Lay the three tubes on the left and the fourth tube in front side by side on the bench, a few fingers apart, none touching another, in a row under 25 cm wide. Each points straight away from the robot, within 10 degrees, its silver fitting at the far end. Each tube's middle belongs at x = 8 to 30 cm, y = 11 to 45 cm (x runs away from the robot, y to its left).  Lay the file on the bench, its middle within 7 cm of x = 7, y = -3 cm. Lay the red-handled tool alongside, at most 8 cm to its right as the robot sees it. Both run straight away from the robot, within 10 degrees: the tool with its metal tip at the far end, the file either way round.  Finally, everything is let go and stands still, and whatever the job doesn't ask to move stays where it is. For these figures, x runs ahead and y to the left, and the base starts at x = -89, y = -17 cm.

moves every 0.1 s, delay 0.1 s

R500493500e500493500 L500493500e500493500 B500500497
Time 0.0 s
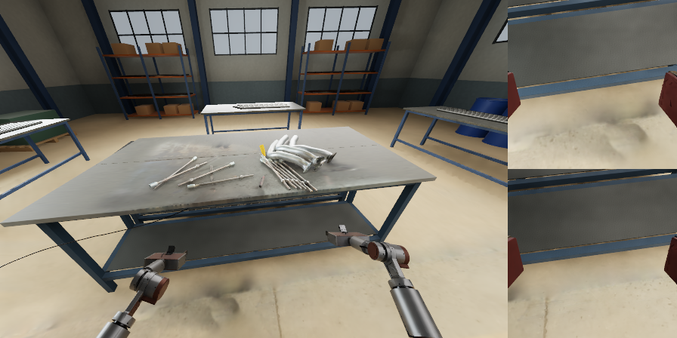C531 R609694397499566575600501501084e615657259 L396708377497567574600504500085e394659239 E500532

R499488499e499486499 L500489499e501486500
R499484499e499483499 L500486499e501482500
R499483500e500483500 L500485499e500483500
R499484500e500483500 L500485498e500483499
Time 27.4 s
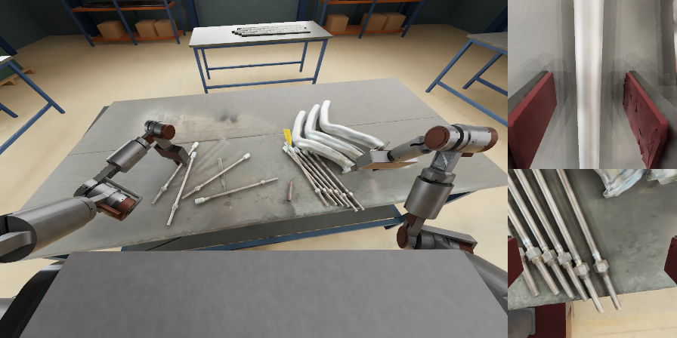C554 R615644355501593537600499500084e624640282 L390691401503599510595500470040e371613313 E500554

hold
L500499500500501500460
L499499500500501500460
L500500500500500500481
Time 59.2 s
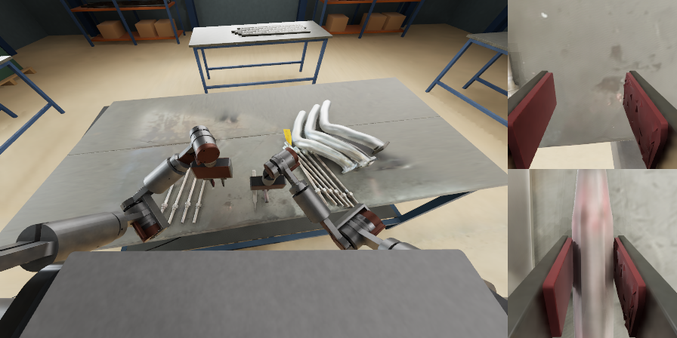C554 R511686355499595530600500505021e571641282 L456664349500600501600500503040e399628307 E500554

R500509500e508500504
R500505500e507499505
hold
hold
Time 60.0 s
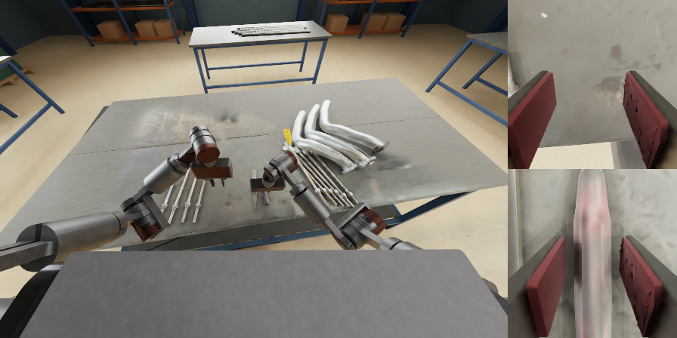C554 R512689354499596530600500506042e573641283 L456664349500600501600500503040e399628307 E500554

R500484500
R503472499e505493514
R507463498e508491518
R524463494
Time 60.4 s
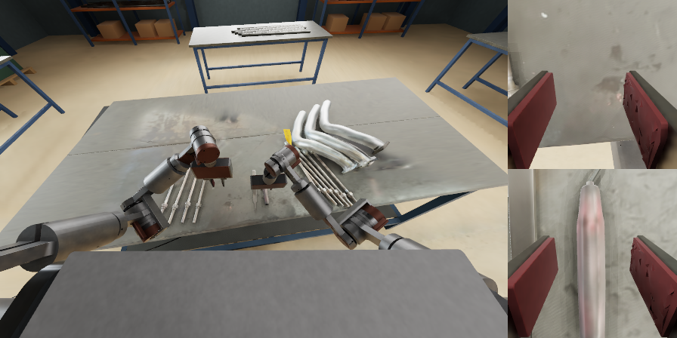C554 R512680354499596529600500506042e575640286 L456664349500600501600500503040e399628307 E500554

R538465488
R541476487
R538485488
R529491491
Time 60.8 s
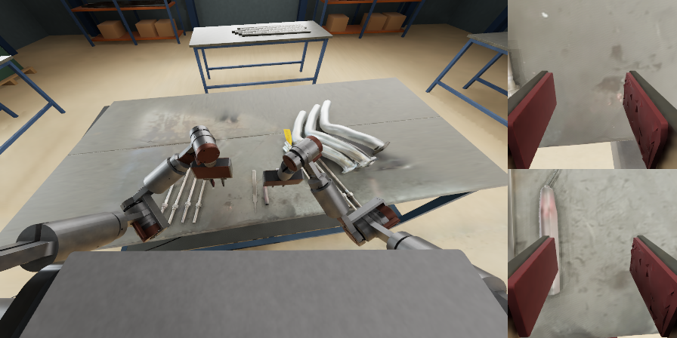C554 R529667349499595530600500506042e584640288 L456664349500600501600500503040e399628307 E500554

R519494494
R509497497
R503499499
hold
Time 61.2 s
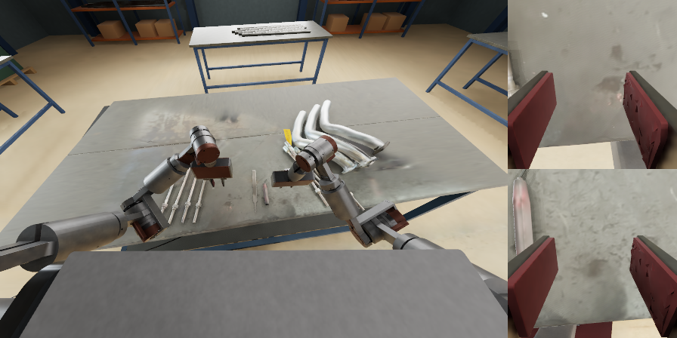C554 R534665347499595530600499505042e588642287 L456664349500600501600500503040e399628307 E500554

hold
hold
hold
hold
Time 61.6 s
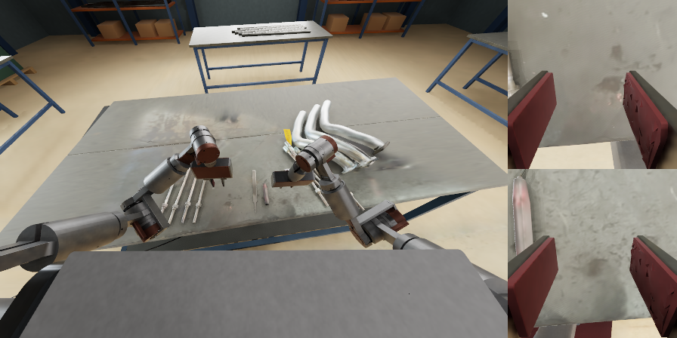C554 R534665347499595530600499506042e588642287 L456664349500600501600500503040e399628307 E500554

hold
hold
hold
hold
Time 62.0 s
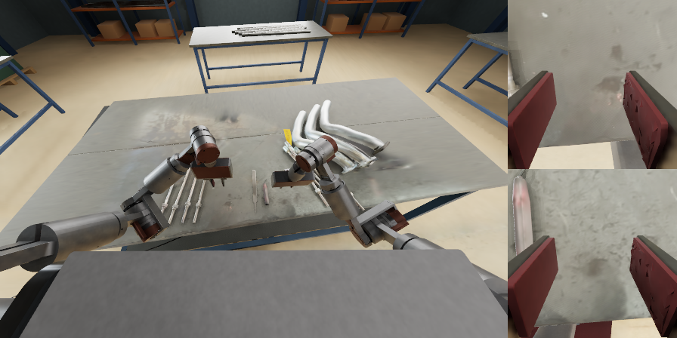C554 R534665347499595530600499506042e588642287 L456664349500600501600500503040e399628307 E500554

hold
hold
hold
hold
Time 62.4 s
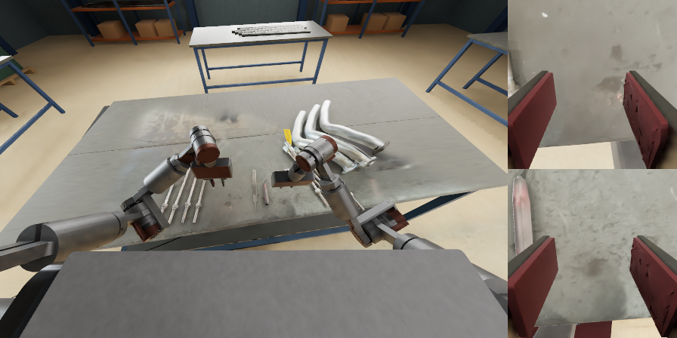C554 R534665347499595530600499506042e589642287 L456664349500600501600500503040e399628307 E500554

done
